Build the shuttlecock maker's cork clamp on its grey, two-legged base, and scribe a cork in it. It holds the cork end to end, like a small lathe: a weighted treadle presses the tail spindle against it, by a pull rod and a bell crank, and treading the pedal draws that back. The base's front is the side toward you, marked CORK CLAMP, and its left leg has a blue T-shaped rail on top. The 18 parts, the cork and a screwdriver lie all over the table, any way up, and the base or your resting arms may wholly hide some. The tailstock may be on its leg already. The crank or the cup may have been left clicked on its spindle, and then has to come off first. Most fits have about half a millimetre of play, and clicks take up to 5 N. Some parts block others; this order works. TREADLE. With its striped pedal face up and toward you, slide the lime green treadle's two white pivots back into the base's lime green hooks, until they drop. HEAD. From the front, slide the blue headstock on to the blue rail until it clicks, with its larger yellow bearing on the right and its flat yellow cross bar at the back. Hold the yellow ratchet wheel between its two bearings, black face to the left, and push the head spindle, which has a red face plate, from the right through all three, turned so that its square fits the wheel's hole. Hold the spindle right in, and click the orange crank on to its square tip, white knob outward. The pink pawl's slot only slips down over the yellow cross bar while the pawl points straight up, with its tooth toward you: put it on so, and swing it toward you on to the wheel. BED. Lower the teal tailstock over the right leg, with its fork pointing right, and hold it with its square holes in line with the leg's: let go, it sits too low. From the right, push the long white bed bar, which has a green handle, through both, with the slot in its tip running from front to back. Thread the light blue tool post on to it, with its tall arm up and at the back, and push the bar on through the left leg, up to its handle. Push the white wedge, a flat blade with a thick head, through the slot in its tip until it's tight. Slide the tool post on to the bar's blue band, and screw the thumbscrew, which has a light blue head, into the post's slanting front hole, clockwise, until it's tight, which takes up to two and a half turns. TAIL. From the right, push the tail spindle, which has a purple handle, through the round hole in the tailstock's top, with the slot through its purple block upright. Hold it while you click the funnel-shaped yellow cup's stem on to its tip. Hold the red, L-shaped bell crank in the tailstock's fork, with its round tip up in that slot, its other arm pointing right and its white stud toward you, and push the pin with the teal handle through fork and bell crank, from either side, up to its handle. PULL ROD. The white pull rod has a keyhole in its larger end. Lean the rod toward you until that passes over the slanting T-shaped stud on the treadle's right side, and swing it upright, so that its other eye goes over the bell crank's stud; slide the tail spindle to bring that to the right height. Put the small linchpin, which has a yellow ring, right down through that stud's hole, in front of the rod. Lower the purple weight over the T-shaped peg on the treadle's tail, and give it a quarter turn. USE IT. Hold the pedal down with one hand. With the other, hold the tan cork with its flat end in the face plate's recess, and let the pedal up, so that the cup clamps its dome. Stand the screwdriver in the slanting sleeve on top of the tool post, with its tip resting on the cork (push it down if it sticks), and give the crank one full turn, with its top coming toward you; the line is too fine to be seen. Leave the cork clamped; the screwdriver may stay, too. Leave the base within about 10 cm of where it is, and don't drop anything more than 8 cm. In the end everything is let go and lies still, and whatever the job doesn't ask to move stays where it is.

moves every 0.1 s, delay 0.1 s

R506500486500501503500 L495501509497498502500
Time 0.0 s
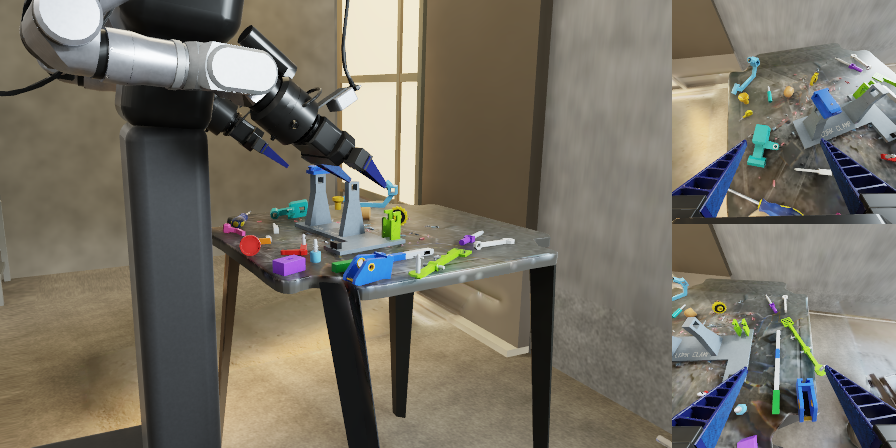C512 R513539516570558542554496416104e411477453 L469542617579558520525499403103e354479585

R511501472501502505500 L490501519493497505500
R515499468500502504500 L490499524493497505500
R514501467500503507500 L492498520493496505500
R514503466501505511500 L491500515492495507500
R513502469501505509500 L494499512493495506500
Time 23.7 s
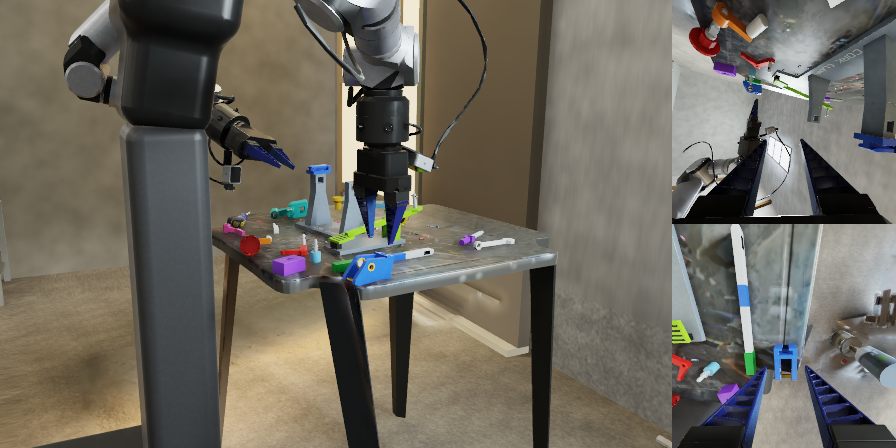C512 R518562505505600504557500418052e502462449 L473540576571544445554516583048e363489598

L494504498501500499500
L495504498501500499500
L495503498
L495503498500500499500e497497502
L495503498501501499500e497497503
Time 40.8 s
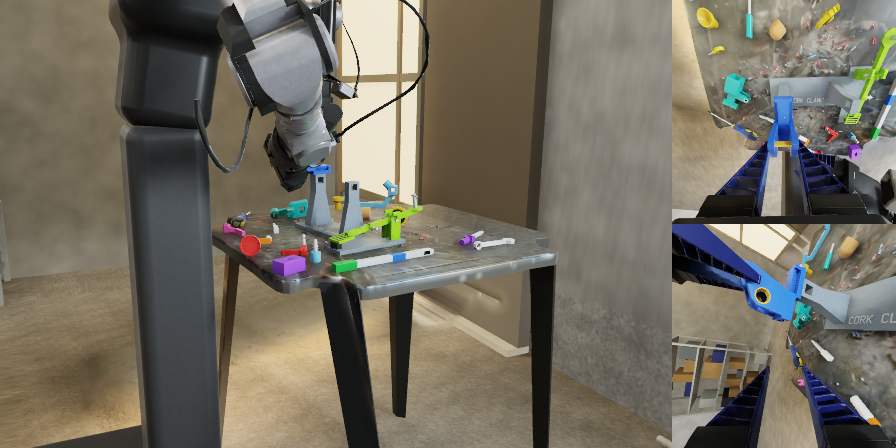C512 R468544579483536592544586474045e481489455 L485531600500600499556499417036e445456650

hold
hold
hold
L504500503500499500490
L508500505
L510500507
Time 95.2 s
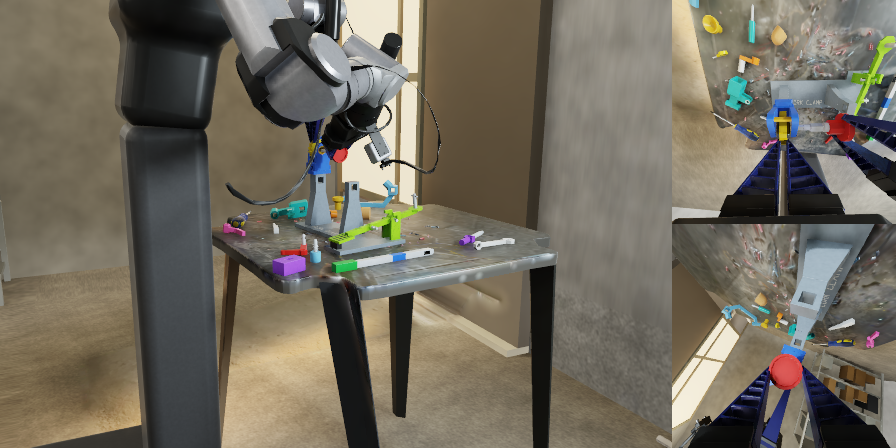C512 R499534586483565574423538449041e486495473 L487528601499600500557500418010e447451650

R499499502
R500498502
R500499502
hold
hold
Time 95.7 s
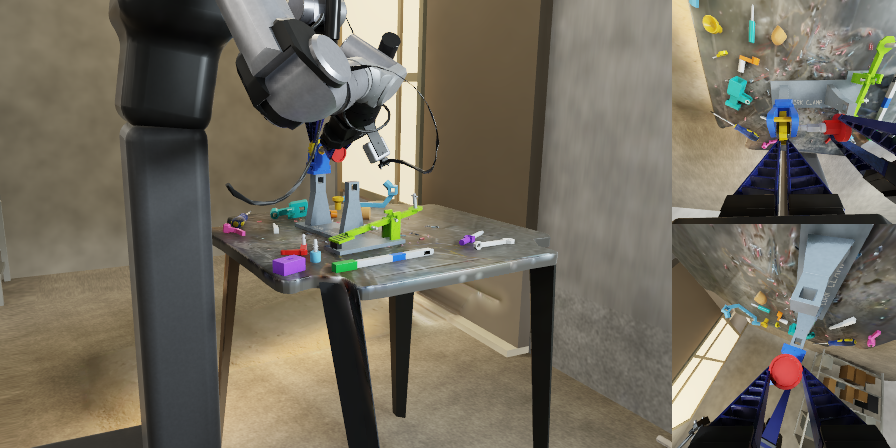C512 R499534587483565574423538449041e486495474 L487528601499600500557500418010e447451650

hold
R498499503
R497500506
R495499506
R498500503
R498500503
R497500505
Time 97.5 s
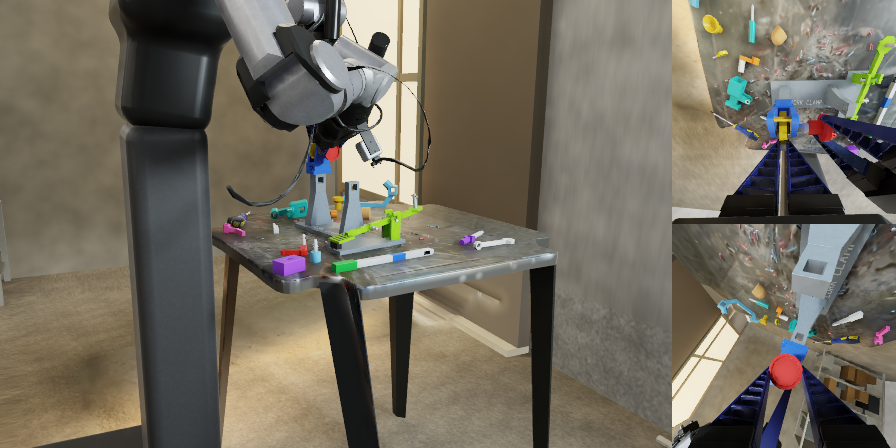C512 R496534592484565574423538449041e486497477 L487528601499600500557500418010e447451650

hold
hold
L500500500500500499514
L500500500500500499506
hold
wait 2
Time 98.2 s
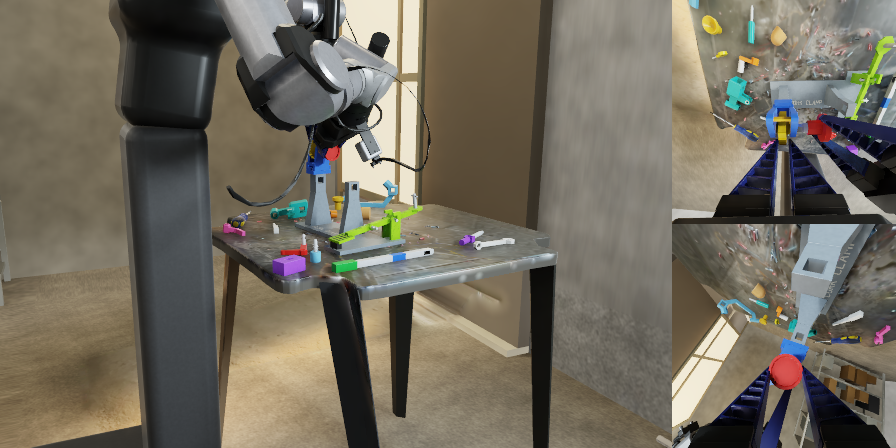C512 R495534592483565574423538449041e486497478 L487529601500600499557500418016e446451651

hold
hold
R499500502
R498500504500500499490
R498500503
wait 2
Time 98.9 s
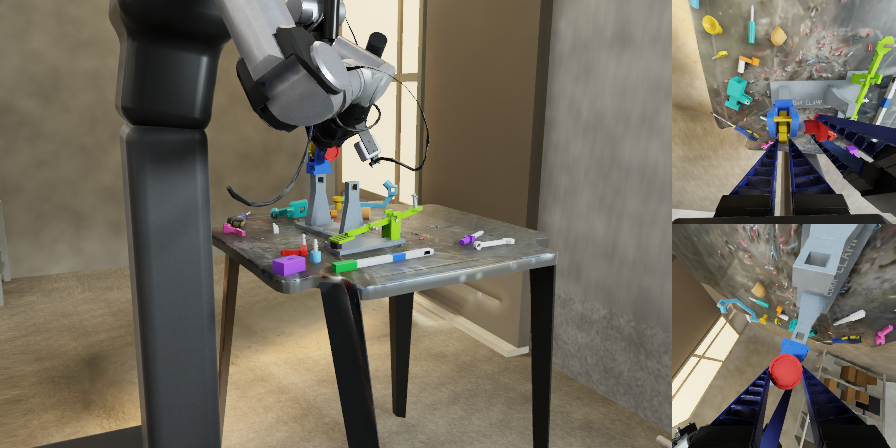C512 R495534593484565574423538450041e485497478 L487529601500600500557500418016e446451651

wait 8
R499500502
R497500504
R497500504
R497500504
R497500505
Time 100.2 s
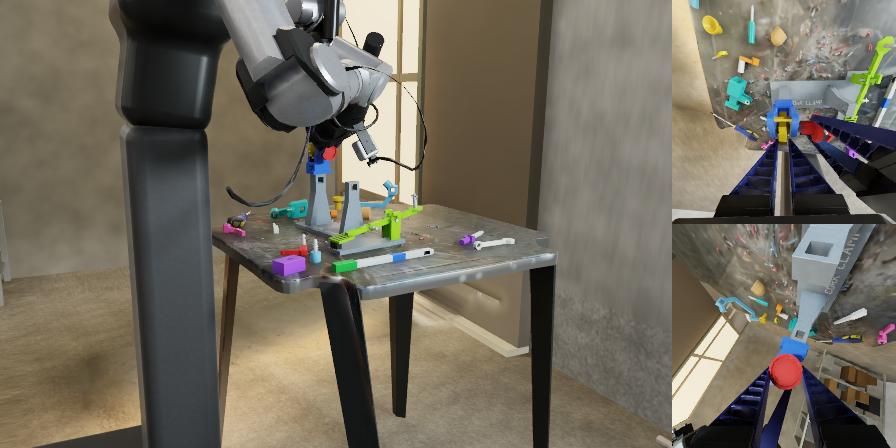C512 R494534594484565574423539450041e485497479 L487529601500600500557500418016e446451651

R497499505
R498499503
R498500502
R498500502
R498500502
R498500502
R498500502
R498500502
R498500502
R498500502
R498500502
R498500502
R498500502
R498500502
R499500501
R499500500
hold
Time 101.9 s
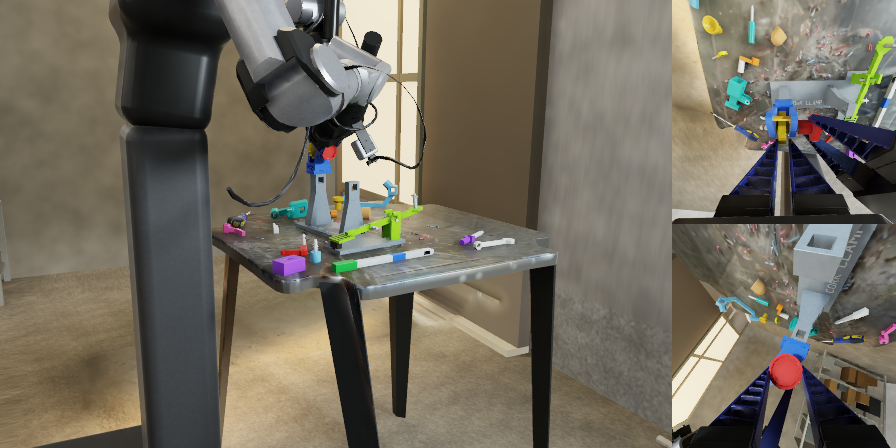C512 R494534595484565574423539449041e485498480 L487529601500600500557500418016e446451651

hold
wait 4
R500500500501500499490
R501500499502500497490
R501500500
R500500501
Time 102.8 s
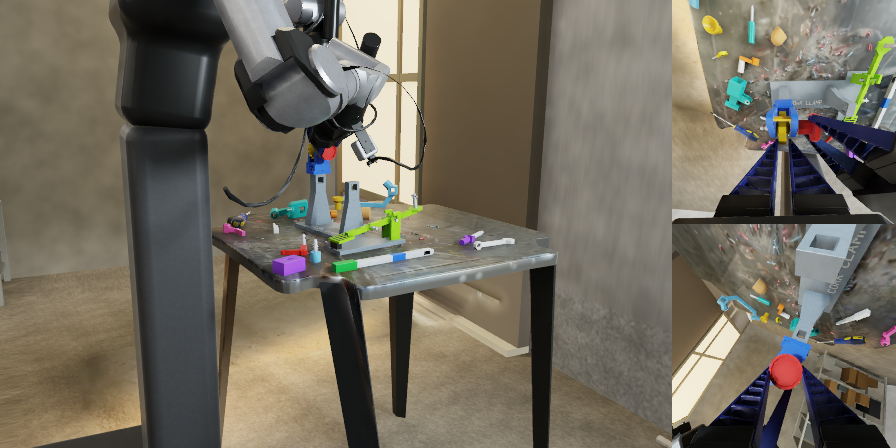C512 R494534595485564575424541450041e484498479 L487529601500600500557500418016e446451651

hold
R499501500
R499500499
hold
R499499499
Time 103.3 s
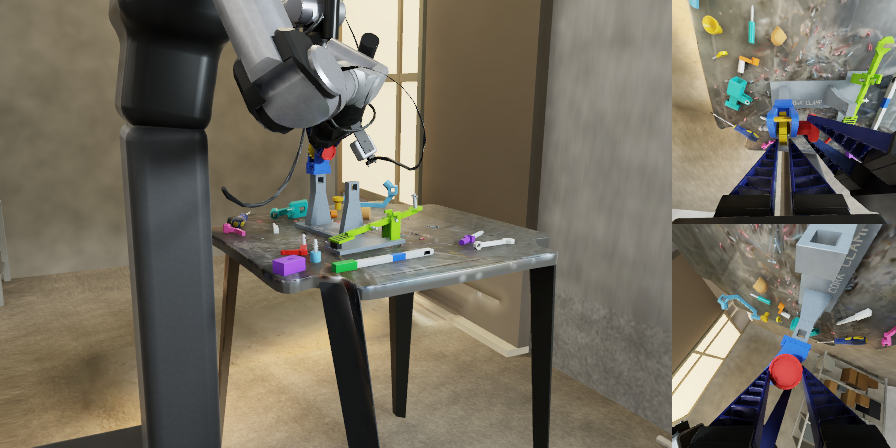C512 R493534596486564575424542450041e484498479 L487529601500600500557500418016e446451651

R500498500
R501498500
R502498501
R502499501
R501500501
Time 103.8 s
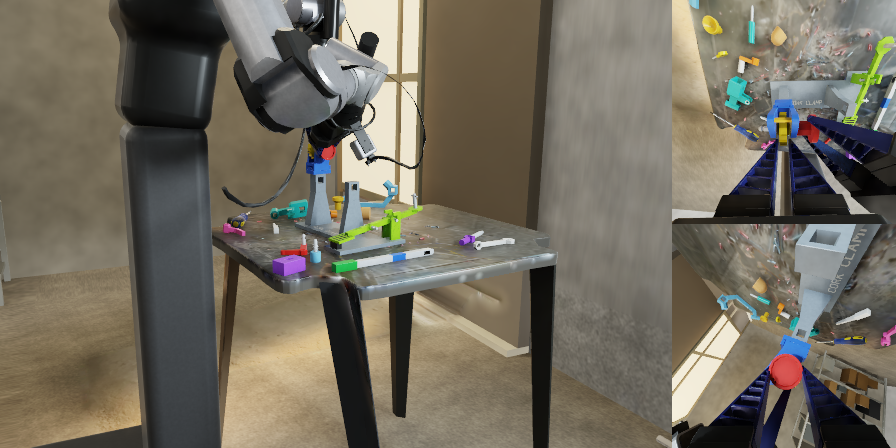C512 R493534595486565575424541450041e484498479 L487529601500600500557500418016e446451651

R500501501
R500501500
R500500500
R499499501
hold
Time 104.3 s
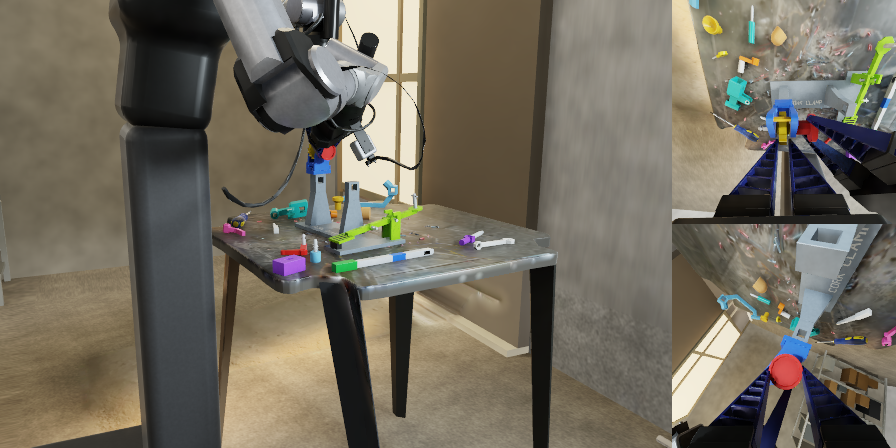C512 R493534596486564575424542450041e484498479 L487529601500600500557500418016e446451651

hold
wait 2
L500489500
L500478500
L501472504500500500506
L499472507500501500506
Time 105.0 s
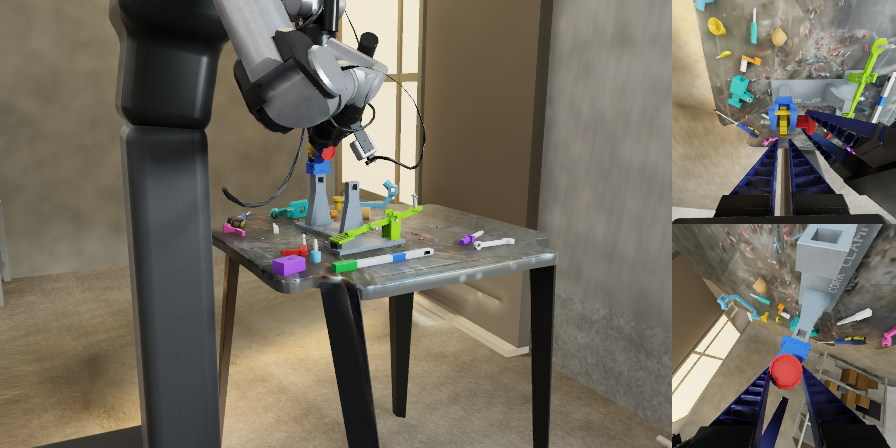C512 R493534596486564575424542450041e484498480 L486523602500600499557500418017e445448652

L495481519500502498518
L492490530500504497515
L489496531501503498508
L492504529501503497515
L494512530500505496514
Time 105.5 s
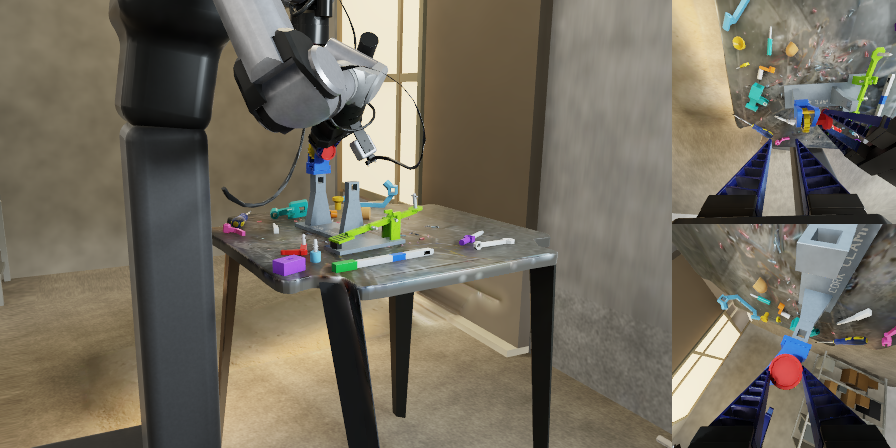C512 R493534596486564575424542450041e484498480 L484516612503600500554499416035e437441657

L493515531500504497508
L495518528501504497515
L498523527501504497515
L497525526500504497508
L498527524501504497508
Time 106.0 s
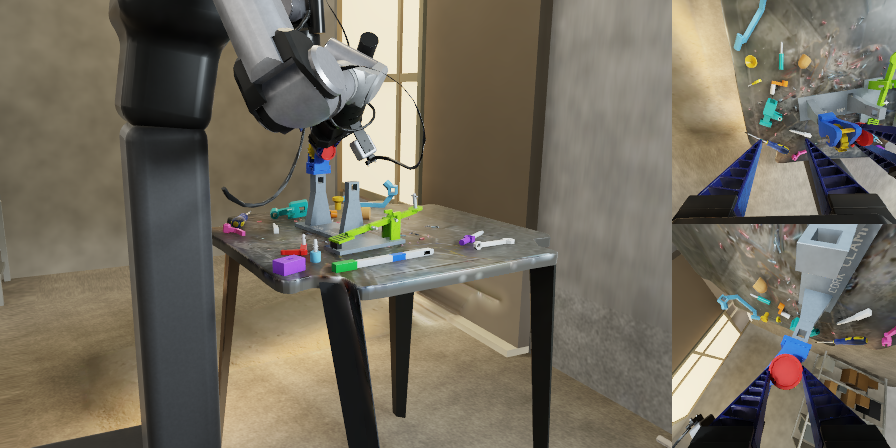C512 R493534596486564575424542450041e484498480 L482525629511599500544495410062e423441661

L500530521501504497508
L501531519501504497505
L502532517501503497500
L503534513501504497500
L504534511501504497500
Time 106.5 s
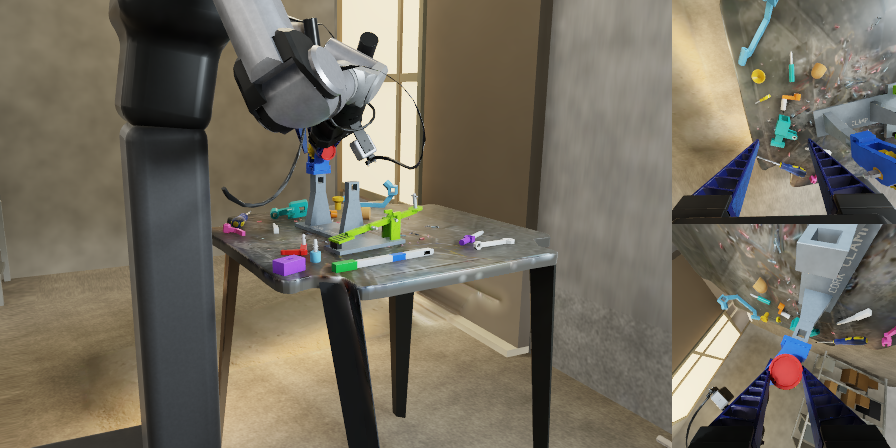C512 R493534596486565575424542450041e484498480 L484540639519598501536494407069e418445661

L506534506501504497500
L508535502501504497500
L508532499500504498500e504527494
L504521500e501520495
L506514496501500499500
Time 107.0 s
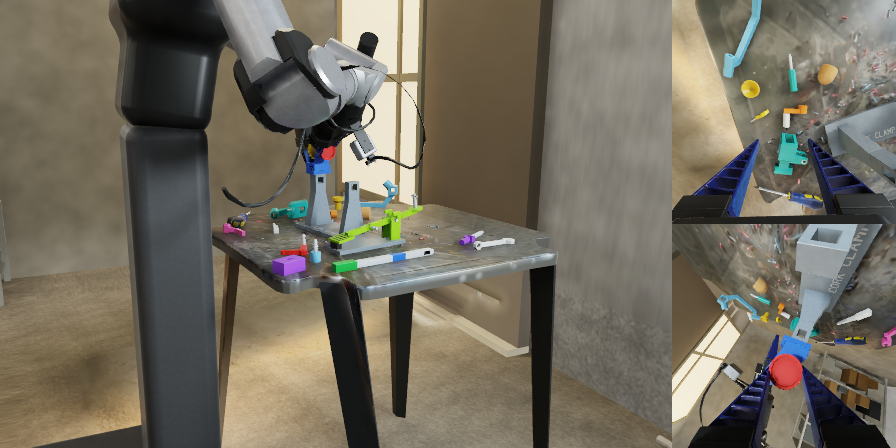C512 R493534596486565575424542450041e484498480 L488556640524597500528494404069e420456659

L508512493501501498500
L506513490
L504511495500501500500
L504508495
L504507496
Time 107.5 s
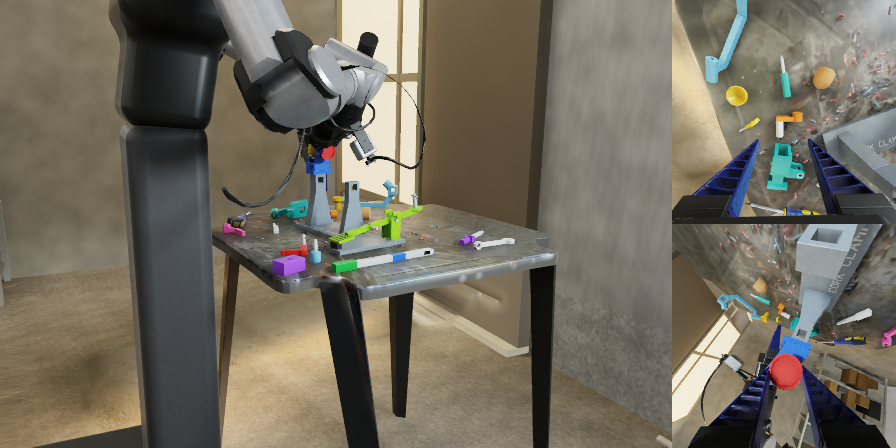C512 R493534596486565575424542450041e484498480 L491562637526597501527494404069e422461657

L503506496501501499500
L503504498
L501504496
L502505496
L502505497
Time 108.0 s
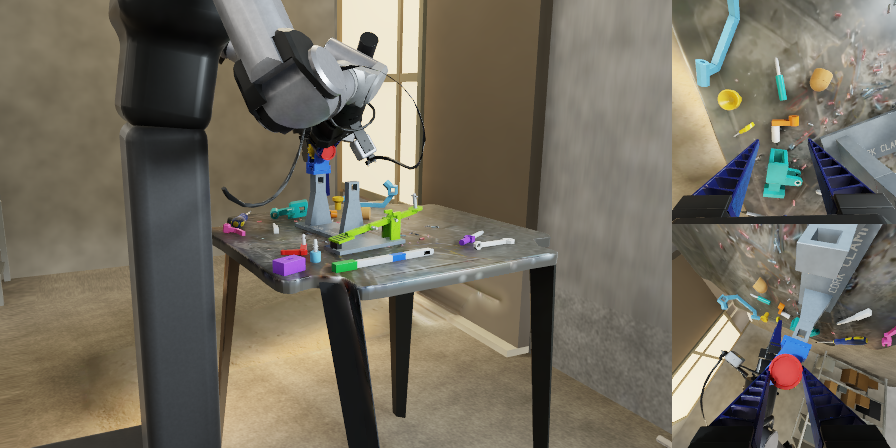C512 R493534596486565575424542450041e484498480 L493564635527596501526494404069e423463656

L501503499
hold
hold
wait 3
L502507500499501500500
L504514500
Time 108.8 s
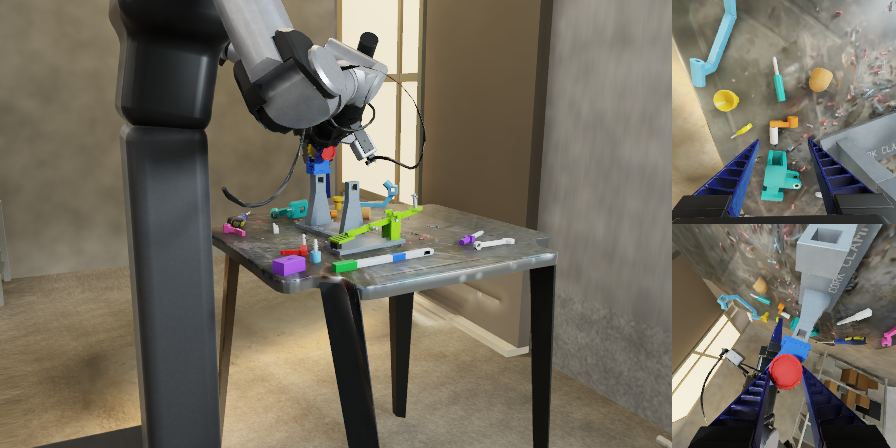C512 R493534596486565575424542450041e484498480 L494566635527596501525494403069e424465655

L503517500498500500500
L502515500
L501511502
L501509500
L501508500
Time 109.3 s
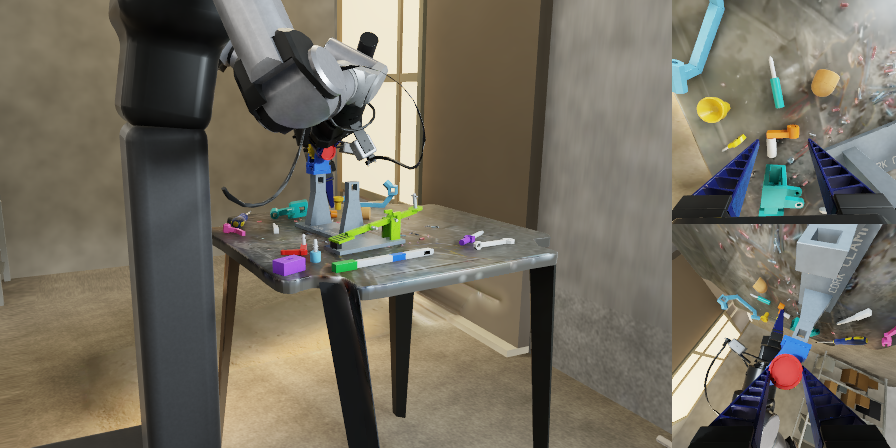C512 R493534596486565575424542450041e484498480 L496572635527596499525492403069e426468653

L500507500
L500506501
L500505500
L500505500
L500505500
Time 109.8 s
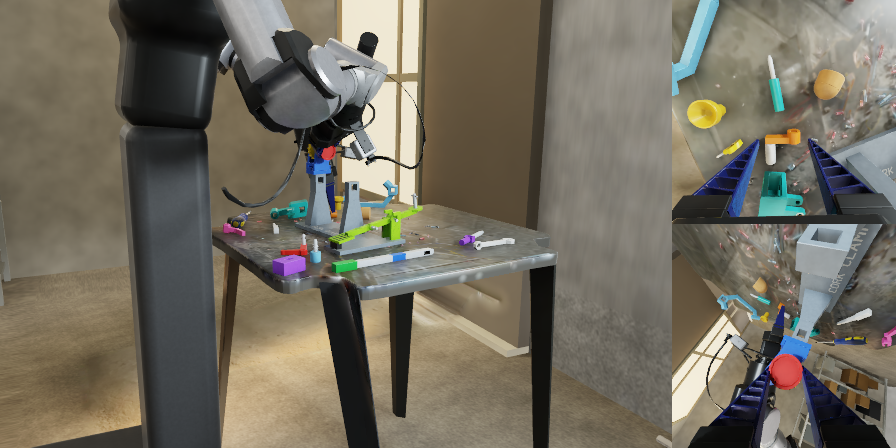C512 R493534596486565575424542450041e484498480 L496575635527596499525492404069e427470652

L499505500
L499503500
hold
L499501500500500501460
L499500500500501501460
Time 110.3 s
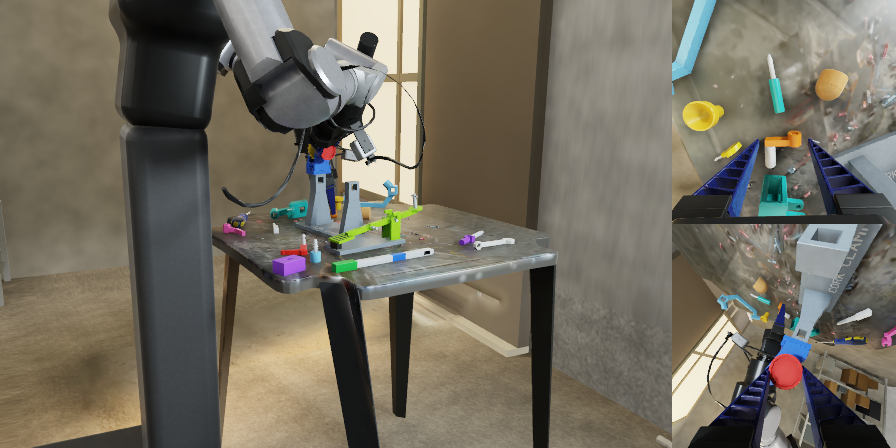C512 R493534596486565575424542450041e484498480 L497576635527596499525492403069e428471651

L500500500500500500460
L500500501500500500460
L499500500500500500460
L500500500500500500460
hold
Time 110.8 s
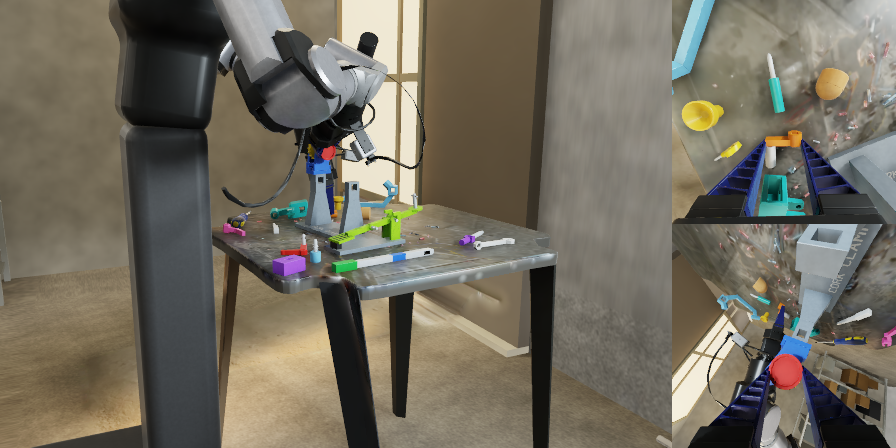C512 R493534596486565575424542450041e484498480 L497576635527596499525492403048e428471651

hold
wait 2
L500489500
L500478500
L501468500500504500490
L500466498501509500490
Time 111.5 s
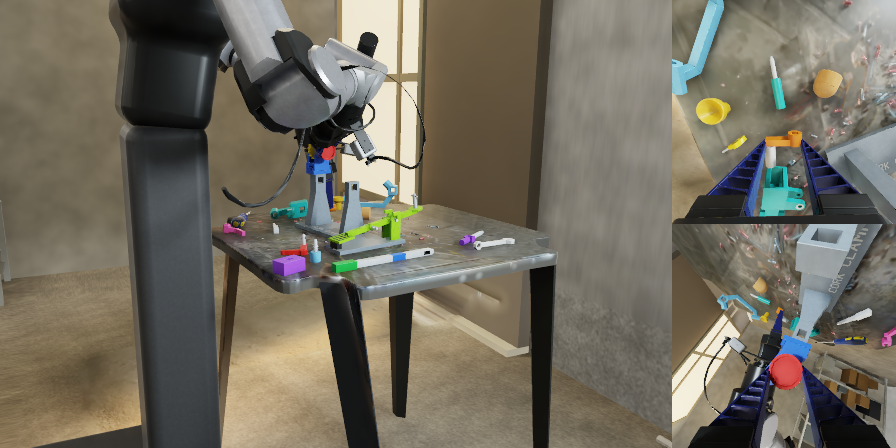C512 R493534596486565575424542450041e484498480 L496571635526597499524492403048e427468653

L497468498502514500490
L493471496501517500490
L490474496501518500490
L489476496502519500490
L488478495502519500490
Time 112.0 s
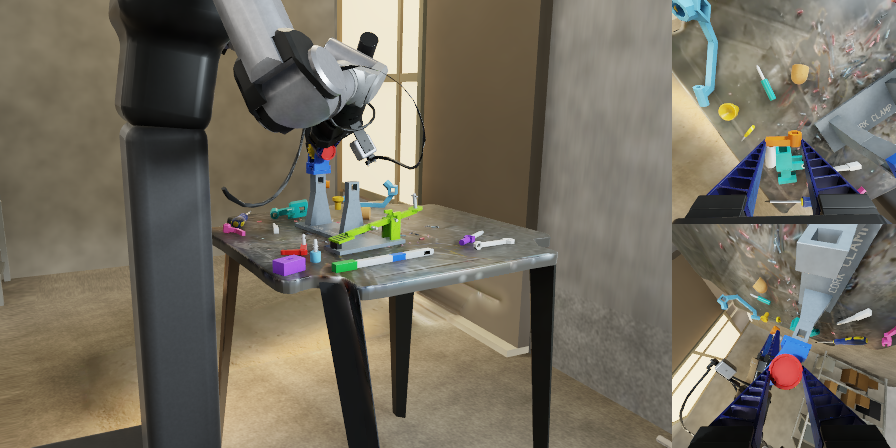C512 R493534596486565575424542450041e484498480 L492556634524597494496495400048e423457658

L488479495502518500490
L488479494501518500490
L488480493501518500490e488488504
L489481494501518499490e488489503
L489482492501518499490
